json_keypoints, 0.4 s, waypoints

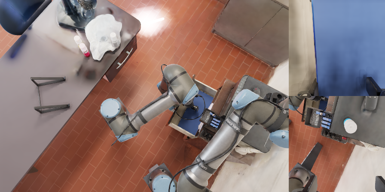R 492 -244 1112, -13 -11 -99, 67 -74 0, 87. L 531 0 291, 18 -38 -91, 39 -82 42, 72. Camera 32 -33 2105, 13 19 -97, 82 -57 0
{"right": {"points": [507.8, -230.4, 1229.8, 456.4, -203.9, 1111.8, 528.2, -283.5, 1111.3]}, "left": {"points": [508.8, 44.8, 400.0, 548.6, -38.1, 310.2, 512.5, 37.4, 271.7]}}

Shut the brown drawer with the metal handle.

{"right": {"points": [508.0, -230.5, 1229.7, 456.6, -203.9, 1111.6, 528.3, -283.6, 1111.2]}, "left": {"points": [509.3, 42.0, 402.2, 546.7, -36.5, 307.6, 509.6, 40.7, 273.7]}}
